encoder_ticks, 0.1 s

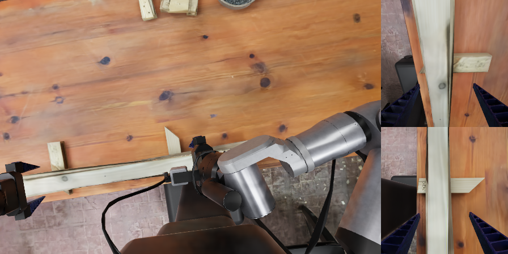R joints -71 -53 79 -145 -57 67 -71, 171 -15 126, -1 42 -91, 100 2 0, 88. L joints 51 83 35 -115 89 68 -4, 174 483 122, 1 -1 -100, 100 1 1, 96. Camera 292 -43 791, -2 3 -100, -15 -99 -3
1240,1439,2952,400,1398,2806,1242,88,2630,2988,2442,739,3059,2824,2000,96

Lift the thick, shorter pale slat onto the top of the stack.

1207,1417,2919,436,1325,2785,1193,88,2600,3032,2444,767,3090,2835,1990,96
